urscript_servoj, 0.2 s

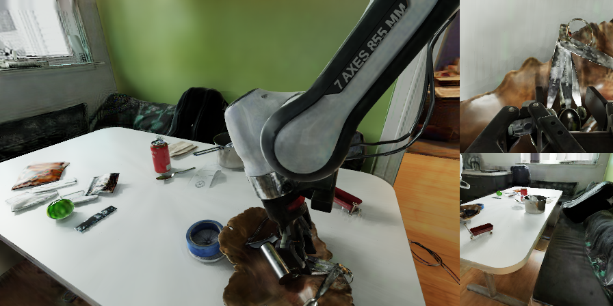R joints 30 30 2 -118 2 125 7, 389 258 48, -40 -17 -90, -38 92 -1, 50. Camera 242 568 439, 71 -56 -43, -63 -77 -3
servoj([0.5150, 0.5267, 0.0389, -2.0587, 0.0430, 2.1833, 0.1227])
rq_move(110)

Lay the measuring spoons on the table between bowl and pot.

servoj([0.5128, 0.5118, 0.0412, -2.1115, 0.0470, 2.2448, 0.1156])
rq_move(112)
